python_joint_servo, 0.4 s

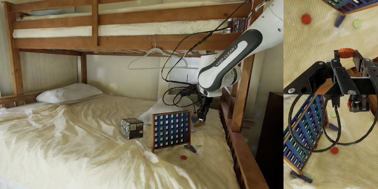R joints 43 11 -61 -129 -2 143 157, 533 -196 322, 7 -20 -98, 14 -97 21, 30. Camera 193 593 609, 70 -68 -20, -69 -72 4
arm.servo_j([0.756, 0.183, -1.067, -2.257, -0.036, 2.496, 2.743])
arm.gripper.move(0.030)

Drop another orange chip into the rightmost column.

arm.servo_j([0.872, 0.128, -1.205, -2.289, 0.120, 2.762, 2.854])
arm.gripper.move(0.000)
